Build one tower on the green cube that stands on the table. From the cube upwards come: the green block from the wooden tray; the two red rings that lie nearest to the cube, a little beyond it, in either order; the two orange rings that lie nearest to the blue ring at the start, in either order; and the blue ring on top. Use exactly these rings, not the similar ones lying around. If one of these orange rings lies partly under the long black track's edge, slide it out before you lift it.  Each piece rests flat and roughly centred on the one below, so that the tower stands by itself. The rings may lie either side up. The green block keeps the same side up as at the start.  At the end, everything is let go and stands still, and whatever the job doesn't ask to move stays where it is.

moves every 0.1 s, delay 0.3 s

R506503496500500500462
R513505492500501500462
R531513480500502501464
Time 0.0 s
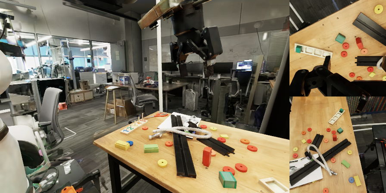C513 R531510347519598500461508592081e418419286

R548520469500503502473
R564527460500504503482
R573532456500504504491
R577536456499505505500
R578538458499505506500
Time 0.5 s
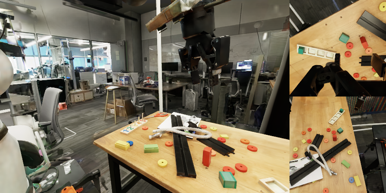C513 R537513342517598501463506593047e423418288

R578541461500506507500
R577543463501506507500
R576547464501506506500
R575550464501506506500
R572555465501506505500
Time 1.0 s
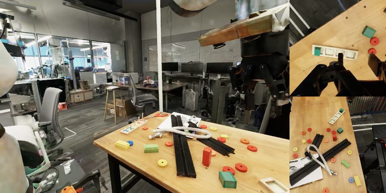C513 R561527324511599499471504596042e446418297

R570559467501506505500
R563565471501505504500
R558570474501504504500
R545566482500502502500
R535561489
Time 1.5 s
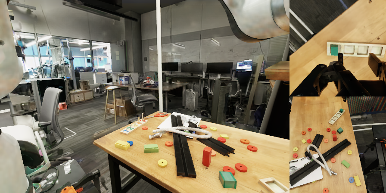C513 R583546310503600500480501598042e474427305

R525545498
R517530502
R513513503
R510502503
R508496502503500499500
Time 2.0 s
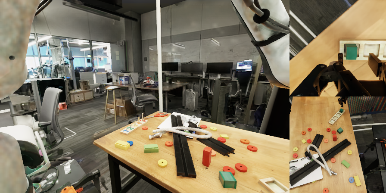C513 R595570303499600498483502599042e493441308

R506495502503500499500
R505497501
R503498501
hold
hold
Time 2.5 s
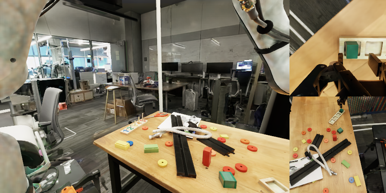C513 R597572304500600499483501599042e496444308

hold
hold
hold
hold
hold
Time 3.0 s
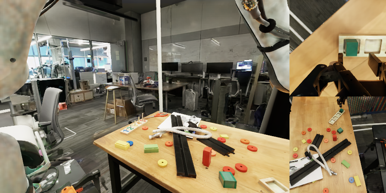C513 R598572304500600500483500599042e496444307

R501511501
R503523502
R504534501
R505541501
R506536499
R507528499
R507515499
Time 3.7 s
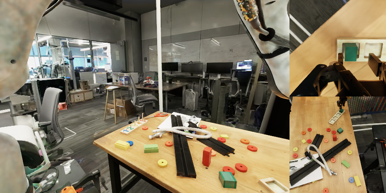C513 R597577305498600501483499599042e498446308

R507505500
R507500500
R506498500
R505499500
R503500500
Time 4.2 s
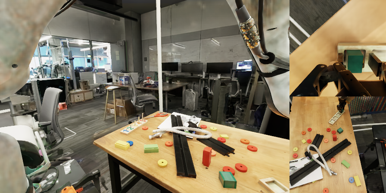C513 R597586305498600500483499599042e502452308

hold
hold
hold
R498501499
R498501499
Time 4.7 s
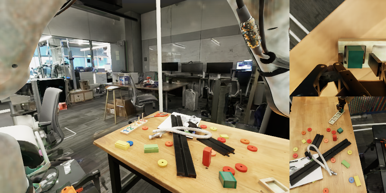C513 R599585305500600500483500599042e502452308

R498500499
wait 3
R498499500500500500460
R499498501500500500460
R499498501500500500460
R499498501500500500469
R499498501500500500476
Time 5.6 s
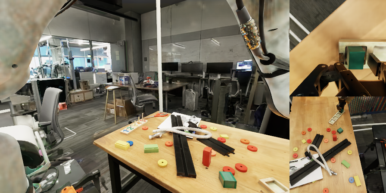C513 R599586304500600500483500599040e502452308

R499498501500500500476
R497491500500500500476
R494484500
R492468503
R490454505500501500490
R476453521499504501490
R461457536499507502490
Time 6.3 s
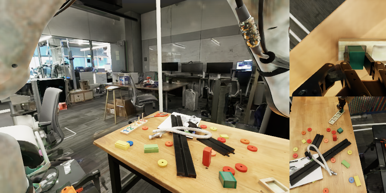C513 R599585304500600501483500599024e501451308

R446470550498510503490
R437482558497513503490
R434490559497515502490
R436494557497516501490
R439497554497515500490
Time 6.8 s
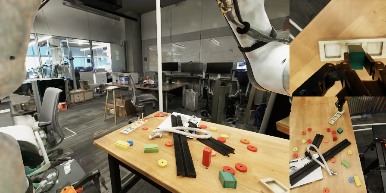C513 R591572317501600503489497599024e492441311

R442498551497514500490
R451504542497512499490
R460511534497510499490
R476516518497507499490
R488518505497504499490
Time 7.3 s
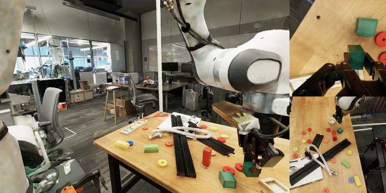C513 R568572343499600503505497600024e481433318

R499517498497503499490
R504516496498502499490
R506512497498502499490
R506509498
R506506499
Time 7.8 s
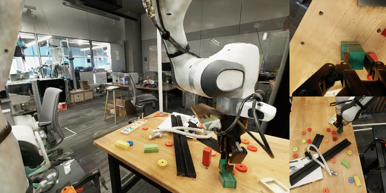C513 R559577350499600502510498599024e477432322

R506504499
R506503499
R506503499
R506503499
R506503500
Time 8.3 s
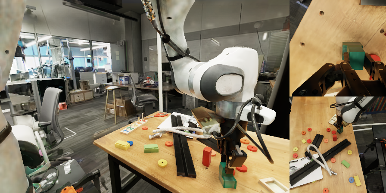C513 R559579350500600501511499599024e479433322

R505502500
R504501500
R503500500
hold
hold
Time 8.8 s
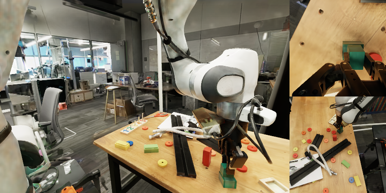C513 R560579350500600501512499599024e479434323

hold
R498499500
R498500500
R498500500
R498500500
R498500500
R498500500
R498499500500500501526
R498498500500500501526
R499498500500500501526
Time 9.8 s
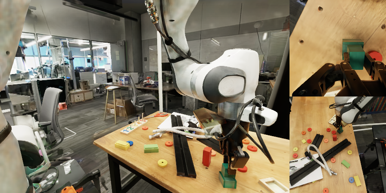C513 R561580350501600500512500599024e480434323

R500498500500500500519
R500490500500500500511
R500482500
R502467502500497500500
R504453503500495500500
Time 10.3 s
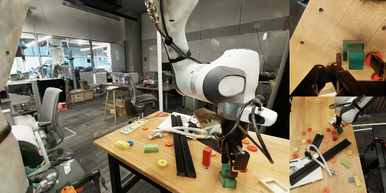C513 R560580350500600500512500599049e479434323

R519453514501485500500
R533459524501476500500
R546481533501466500512
R555503538500461500512
R548529532500465500509
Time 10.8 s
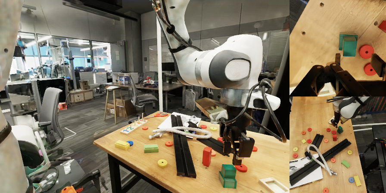C513 R564570352500600500504500600050e478432321

R540547524499471501500
R526548514499480501500
R518539509500488501500
R513522507501493499500
R511508506502496498500
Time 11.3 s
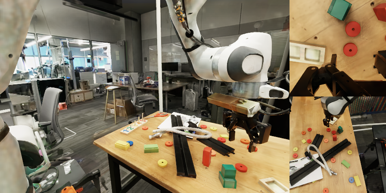C513 R577568362500600500467500595062e484438324

R509500505502497498500
R507498505502497498500
R505499504502497498500
R504500504502497499500
R503501503
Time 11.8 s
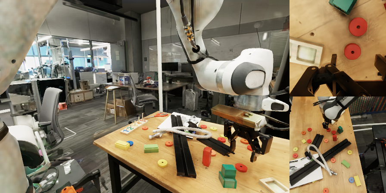C513 R580578363499600499460501592061e491445326

R502501502
R502501501
R501501501
R500501502
R500501502
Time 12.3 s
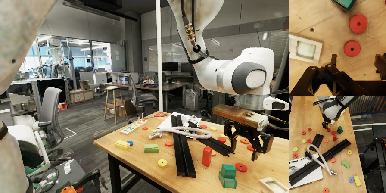C513 R581578364500600500457500590061e491445326

hold
hold
hold
hold
hold
hold
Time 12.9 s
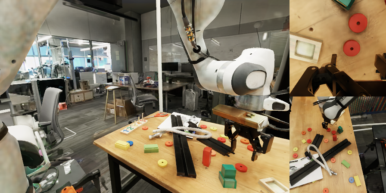C513 R581578364500600501457499590061e491446326

R500509500
R500517501
R500528501
R500536501
R501533501
R502527501
R503515502
R503505502
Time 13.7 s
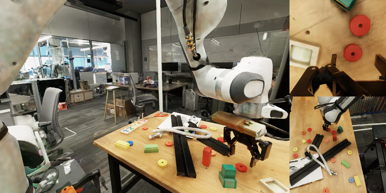C513 R581585364499600500457499591061e493449327

R502499502
R501497501
R500498501
hold
hold
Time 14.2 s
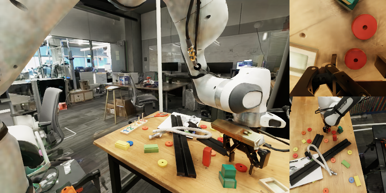C513 R581591365500600500457500590061e496453329

hold
hold
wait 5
R500498499499500500460
R500497499499500500460
R500497499499500500460
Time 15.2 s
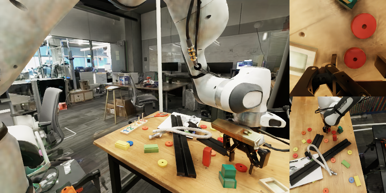C513 R581591365500600501457499590061e496453329

R499498499499500500460
R499498499499500500460
R499498499499500500464
R496491498499500500464
R494483497499500500464
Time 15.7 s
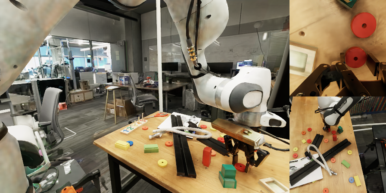C513 R581591365500600501457499590036e496453329

R493461496499496500490
R492441495499492501490
R482430487499481501490
R471428479498473501490
R451448464498466501490
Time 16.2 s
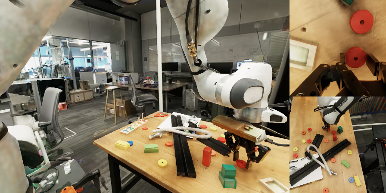C513 R582586366501600501456499590036e494450327

R434469452498462501490
R434499453498467501490
R441519458499473500490
R461527473500483499490
R477528485500490498490
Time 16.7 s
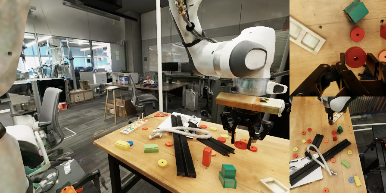C513 R573565358499600501427499569036e483435319

R490522494500495498490
R498517498500497498490
R502512500
R504509500
R504507499
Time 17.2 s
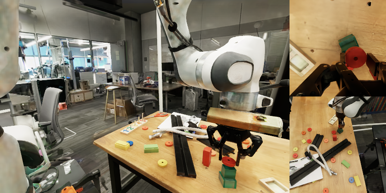C513 R560573350498600500416498555036e479431315

R504506499
R504506499
R503506499
R502504499
R501502500
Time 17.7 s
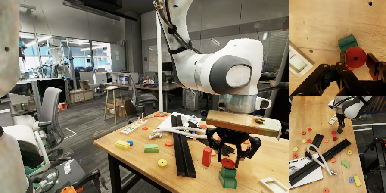C513 R560574350499600500416499554036e479431315

hold
hold
hold
hold
hold
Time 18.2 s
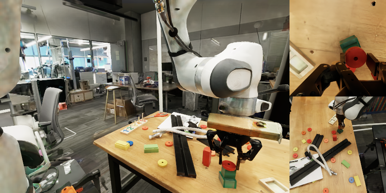C513 R560576349500600500415500553036e480432315

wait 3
R501498500500501500526
R501498500500501500526
R500498500500501500526
R500499500500501500519
R499491499500501501511
R499482499
R501469504499495501500
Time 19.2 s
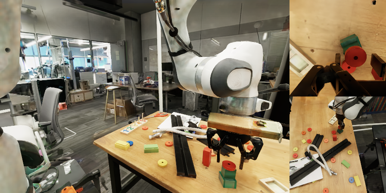C513 R561576350500600500415500553054e480432315

R503458508499489501500
R510466521499475501500
R516478531500464501500
R516505531500459501500
R516529527499458502500
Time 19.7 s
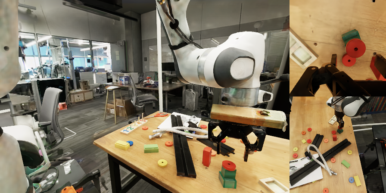C513 R563568352501600500413501549062e479431314

R511539516499469503500
R509540509499480503500
R508529505500489502500
R507516504501493500500
R506507504501495500500
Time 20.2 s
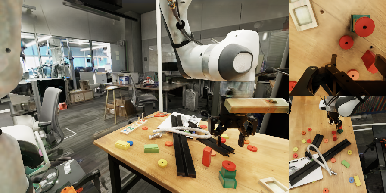C513 R566569361501600499400501508062e481433316

R504503503501496500500
R503503503501497500500
R502504502
R501504502
R501504502
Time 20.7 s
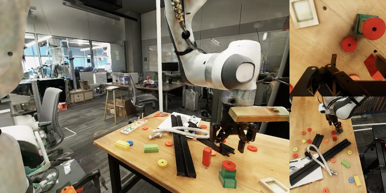C513 R568573361500600499400500502062e486436317

R501503501
R501502501
hold
hold
hold
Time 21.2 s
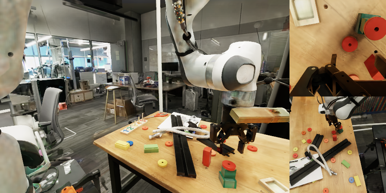C513 R568574361499600500400499499062e486437317

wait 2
R499506500500500500492
R499512500500500500492
R499521500500500500494
R499529500
R500535499
R500539499
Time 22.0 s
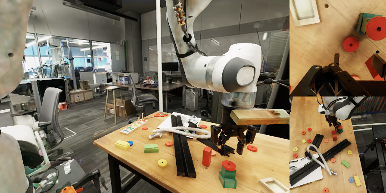C513 R568576362500600500400500499053e487438317

R502533499
R503526498
R505515498
R505507497
R505501496
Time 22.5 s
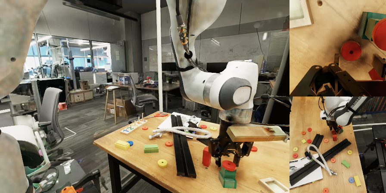C513 R567588362499600501400499500053e492443319

R504499496
R503500495
R502500495
R501500496
R500500498
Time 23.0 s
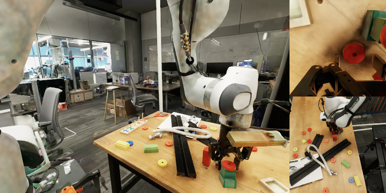C513 R568590363499600502400499500053e494446320

hold
hold
hold
hold
hold
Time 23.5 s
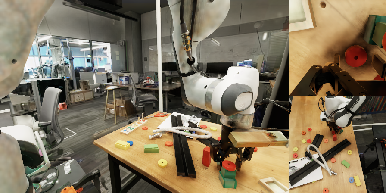C513 R569591361500600500400500499053e494446320

hold
hold
hold
hold
hold
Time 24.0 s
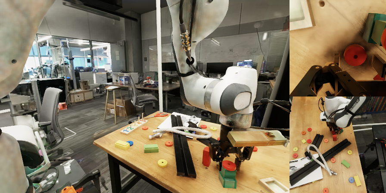C513 R568591362500600500400500499053e494446320

R499499500500500500460
R499499500500500500460
R499499500500500500460
R499499500500500500460
R499499500500500500464
R499499500500500500464
R497492499500500500464
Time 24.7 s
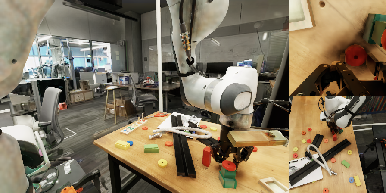C513 R568591362500600500400500499036e494446320

R495486499
R495467499500505500490
R494449499500509501490
R492439498500521501490
R490435498500531501490
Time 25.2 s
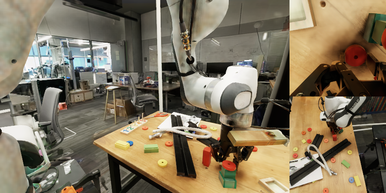C513 R569590362500600500400500500036e493445320

R486441494501539501490
R483449490501542501490
R476466477502543502490
R471479467502543502490
R471500465502536502490
